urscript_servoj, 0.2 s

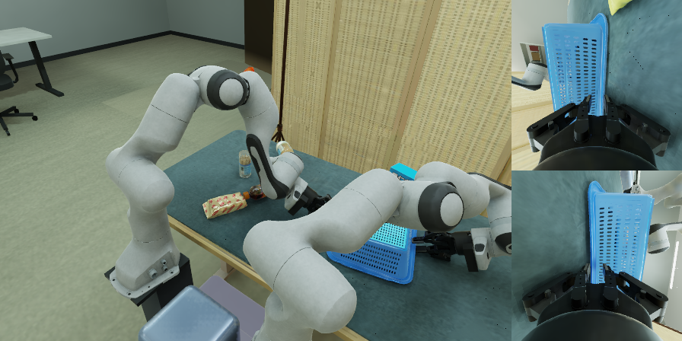R joints -14 72 -33 -60 66 66 72, 574 -412 29, -20 86 -46, -10 45 89, 29. L joints -10 39 -16 -119 -110 138 -156, 514 -126 29, 20 -86 -48, -11 47 -88, 27. Camera -369 -435 856, 65 50 -57, 61 -79 1
servoj([-0.2453, 1.2604, -0.5784, -1.0486, 1.1520, 1.1555, 1.2500]) # right
rq_move(169) # right
servoj([-0.1719, 0.6733, -0.2829, -2.0763, -1.9182, 2.4169, -2.7175]) # left
rq_move(174) # left

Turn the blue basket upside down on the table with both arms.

servoj([-0.2997, 1.2730, -0.5758, -0.9590, 1.1435, 1.1147, 1.2839]) # right
rq_move(47) # right
servoj([-0.1358, 0.5968, -0.2743, -2.1561, -1.8964, 2.3885, -2.6794]) # left
rq_move(52) # left
